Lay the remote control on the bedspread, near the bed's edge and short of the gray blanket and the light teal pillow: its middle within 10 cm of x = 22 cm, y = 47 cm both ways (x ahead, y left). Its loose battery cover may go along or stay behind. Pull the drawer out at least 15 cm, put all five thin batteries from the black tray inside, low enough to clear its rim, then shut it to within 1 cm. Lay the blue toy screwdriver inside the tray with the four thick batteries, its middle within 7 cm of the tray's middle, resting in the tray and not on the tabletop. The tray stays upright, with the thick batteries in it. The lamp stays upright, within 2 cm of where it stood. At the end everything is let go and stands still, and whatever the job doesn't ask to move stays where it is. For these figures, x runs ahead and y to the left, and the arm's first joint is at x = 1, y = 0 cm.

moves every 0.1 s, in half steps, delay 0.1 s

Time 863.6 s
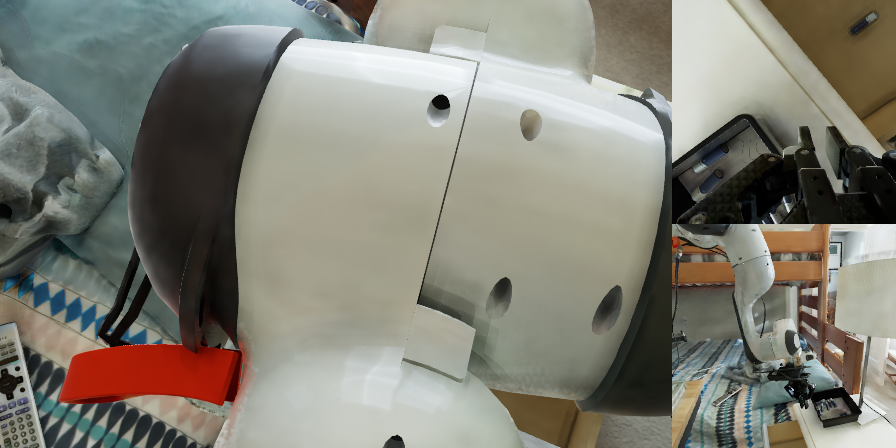C566 R524723356525596511414527457016e509569284

R510490575495458513500
R508496562493466512500
R512496567493466512500
R512496564493466512500
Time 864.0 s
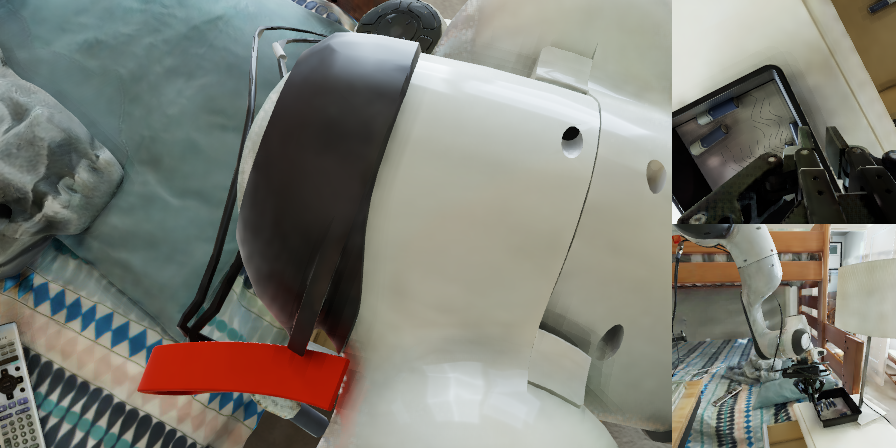C566 R525721366516598513422521441016e518572283

R512494564493468512500
R511496548496476508500
R511496541496480508500
R508496536495480506500
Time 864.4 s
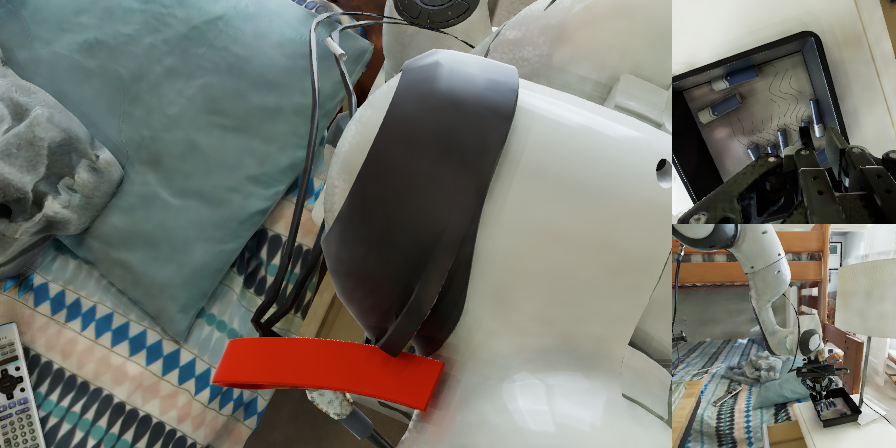C566 R526720374509599514430516431016e524576283

R506494534495482506500
R507492532496484505500
R509492528496486505500
R509492523496486505500
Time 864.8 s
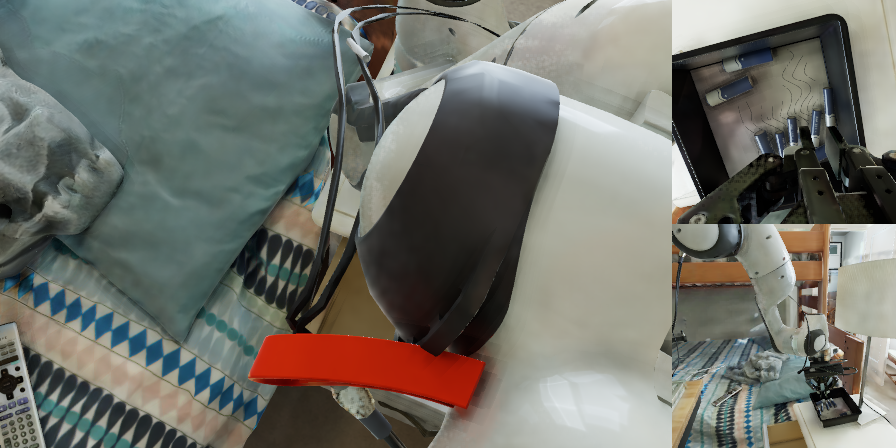C566 R527720378505599513435514425016e528580283

R509492523496488505500
R507490522496488505500
R507490517496490505500
R506492513497492502500
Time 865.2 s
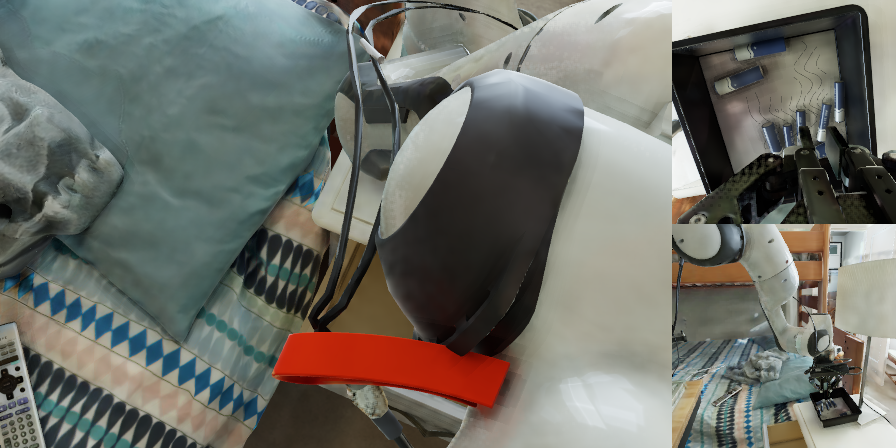C566 R527720382503599513439512422016e529582283

R506492505497494502500
R504492502
R503490501
R506488501
